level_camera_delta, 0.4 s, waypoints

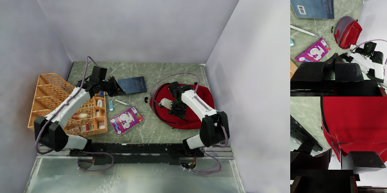R 255 855 382, 6 100 -6, 26 4 96, 28. L -106 739 475, 61 67 43, 70 -71 11, 0. Camera 960, 3 85 52, 100 -3 0

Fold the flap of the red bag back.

R479498514506495510501 L500497503502499500500
